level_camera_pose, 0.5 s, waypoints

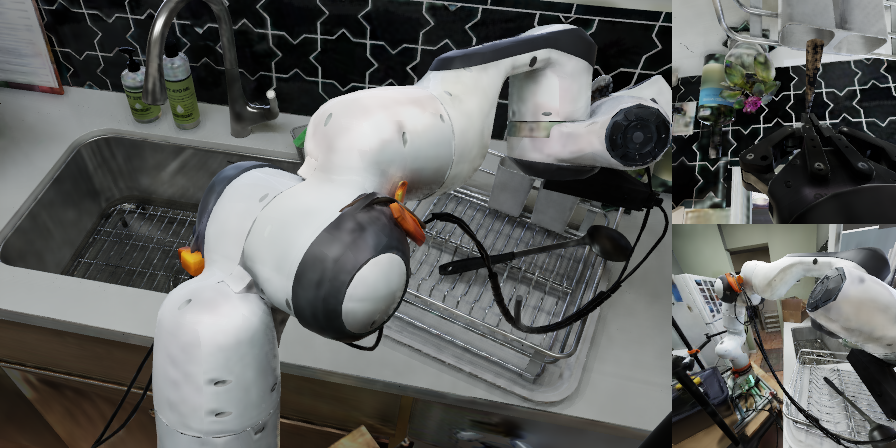R 412 599 776, 24 57 78, -94 -5 33, 5. Camera 848, 0 73 68, 100 0 0
R603650444524557578406495533005

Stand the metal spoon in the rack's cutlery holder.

R604663444525556579407493535000
